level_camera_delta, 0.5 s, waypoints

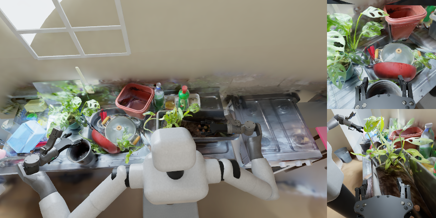R 222 1009 456, -98 16 10, 13 21 97, 72. L -512 999 395, 36 56 75, 90 1 -44, 72. Camera 1242, -1 87 50, 100 1 0

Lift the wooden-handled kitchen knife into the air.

R358535416516439471500
